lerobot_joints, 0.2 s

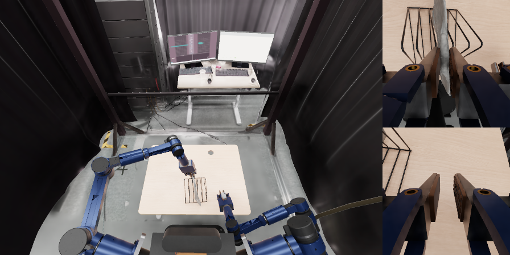R joints 128 -68 118 -13 -96 -77, 362 -193 125, 75 0 -66, 10 -99 11, 15. L joints -12 73 -68 72 -69 112, 429 6 252, 8 -21 -97, 5 -98 21, 9. Camera -90 -15 1304, 67 2 -75, 1 -100 -2
{"right_j1.pos": 128.5, "right_j2.pos": -67.9, "right_j3.pos": 118.3, "right_j4.pos": -12.5, "right_j5.pos": -95.7, "right_j6.pos": -77.5, "right_grip.pos": 20, "left_j1.pos": -12.1, "left_j2.pos": 72.5, "left_j3.pos": -67.6, "left_j4.pos": 72.2, "left_j5.pos": -68.9, "left_j6.pos": 111.8, "left_grip.pos": 12}

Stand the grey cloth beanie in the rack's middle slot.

{"right_j1.pos": 128.5, "right_j2.pos": -67.9, "right_j3.pos": 118.3, "right_j4.pos": -12.5, "right_j5.pos": -95.7, "right_j6.pos": -77.5, "right_grip.pos": 22, "left_j1.pos": -12.1, "left_j2.pos": 72.5, "left_j3.pos": -67.6, "left_j4.pos": 72.2, "left_j5.pos": -68.9, "left_j6.pos": 111.8, "left_grip.pos": 0}
